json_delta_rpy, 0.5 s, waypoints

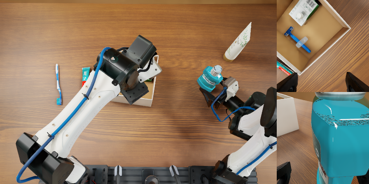R 343 -239 66, 75 63 -19, 64 -76 1, 77. L 274 62 222, 18 -7 -98, -79 -60 -10, 60. Camera 31 37 927, 30 0 -95, 1 -100 0

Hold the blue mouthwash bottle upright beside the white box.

{"right": {"position": {"x": 8.7, "y": -7.9, "z": -6.6}, "rotation": {"roll": -0.2, "pitch": 1.3, "yaw": -2.6}, "grip": 0.80}, "left": {"rotation": {"roll": -0.1, "pitch": 0.1, "yaw": 0.1}, "grip": 0.62}}
